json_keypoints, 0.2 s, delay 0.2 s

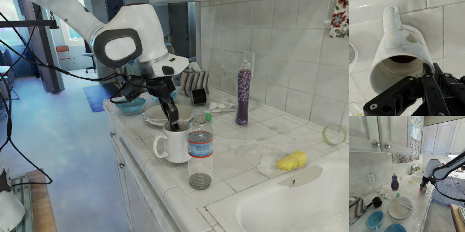R 503 -122 101, 23 -5 -97, 28 96 2, 8. Camera 168 -688 405, 47 79 -38, 85 -53 -6
{"arm": {"points": [475.4, -116.4, 217.3, 498.8, -135.3, 100.3, 506.6, -108.7, 100.8]}}

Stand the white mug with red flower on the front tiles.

{"arm": {"points": [477.9, -117.8, 207.9, 504.0, -136.5, 91.9, 510.1, -117.1, 91.9]}}
